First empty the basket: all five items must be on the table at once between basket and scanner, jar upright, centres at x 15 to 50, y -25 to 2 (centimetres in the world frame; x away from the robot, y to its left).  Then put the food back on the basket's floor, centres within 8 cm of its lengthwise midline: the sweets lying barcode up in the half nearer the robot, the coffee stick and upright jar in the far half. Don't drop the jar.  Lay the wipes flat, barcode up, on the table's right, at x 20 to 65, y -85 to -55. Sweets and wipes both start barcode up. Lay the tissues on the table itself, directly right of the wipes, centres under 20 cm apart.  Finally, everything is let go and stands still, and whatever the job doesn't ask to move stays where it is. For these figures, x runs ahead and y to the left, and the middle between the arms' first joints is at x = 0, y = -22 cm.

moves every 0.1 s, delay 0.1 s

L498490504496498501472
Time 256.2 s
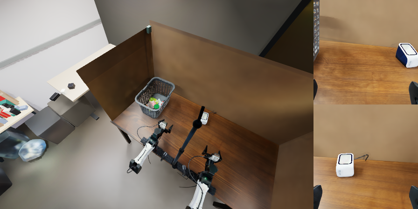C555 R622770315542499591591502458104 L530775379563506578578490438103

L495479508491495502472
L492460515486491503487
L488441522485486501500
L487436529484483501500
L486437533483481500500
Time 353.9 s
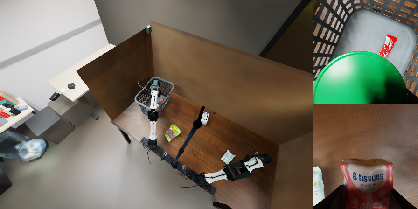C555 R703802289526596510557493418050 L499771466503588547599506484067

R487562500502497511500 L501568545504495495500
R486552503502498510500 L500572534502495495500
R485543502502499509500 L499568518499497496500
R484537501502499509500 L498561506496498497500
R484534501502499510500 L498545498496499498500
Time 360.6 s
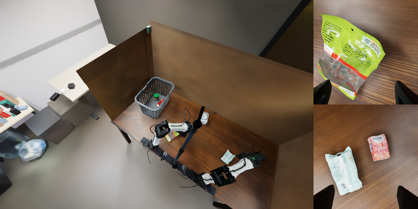C555 R681775292538591515536500407075 L557796361484594529583529452071

L503514505499500501500
L505528509
L500539512
L492540513498500503500
L490531513
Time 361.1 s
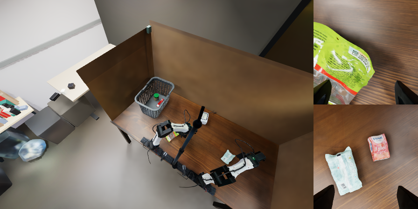C555 R681775292538591515536500407075 L559807363485594529584528453071

L492524511
L494515508
L495510506
L495507504499501501500
L495507504
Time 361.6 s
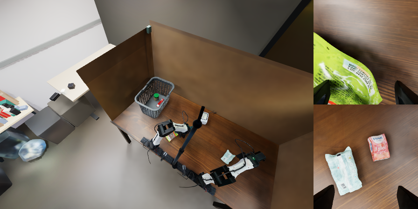C555 R681775292538591515536500407075 L558813365485594530583528453071

L495506503498500501460
L494506502497500502460
L496506500496500501460
L496506498495499501466
L496506496494499500473
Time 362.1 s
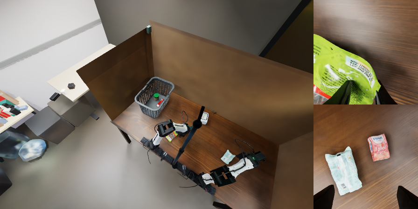C555 R681775292538591515536500407075 L558813368484592534582532453023

L497507494494499500478
L497507494494499500480
L497507494494499500481
L497507494494499500482
L497507494494498500482
L502498496495498497490
L508489498496499493490
L510482499496499492490
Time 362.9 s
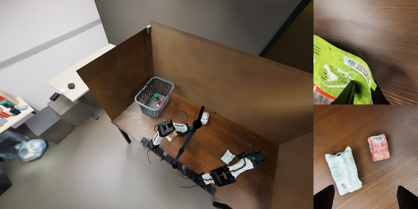C555 R681775292538591515536500407075 L558813368484592535582532452018

L513475500497499490490
L510473498496499493490
L507471497496499496485
L504466497496499498486
L502462497496499499487
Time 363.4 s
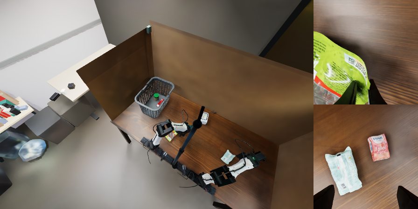C555 R681775292538591515536500407075 L556807367482593531581532451012

L505468500498499497489
L509475503500499494490
L509480504501499493491
L508482504502499494491
L507481505502499494491
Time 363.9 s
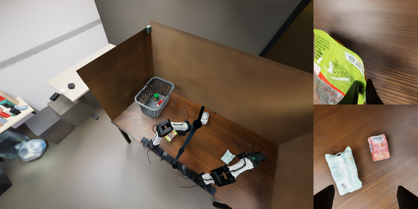C555 R681775292538591515536500407075 L556804365480594527581531450009

L507482505502499494491
L507484505502499495492
L504491504501499497492
L501497502
hold
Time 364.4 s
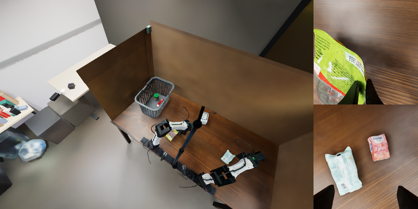C555 R681775292538591515536500407075 L558799366485595529583528452009

hold
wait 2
L503484506504503501492
L505468512507506501492
L508447522513511502492
L508433529517515504492
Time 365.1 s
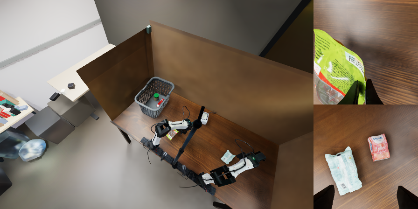C555 R681775292538591515536500407075 L558791368484593532581531451009

L506425534521518506492
L505422537523520508492
L500422539524520510492
L497422542524520511492
L489424546523517514492
